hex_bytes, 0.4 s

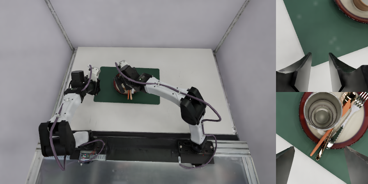R -71 800 499, -38 70 60, 83 -2 55, 86. L -257 829 490, 30 67 68, 92 -1 -39, 27. Camera 950, -1 87 49, 100 1 0

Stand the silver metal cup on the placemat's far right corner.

7F57F88077EE7FF7FF0067FC801800800800800B35
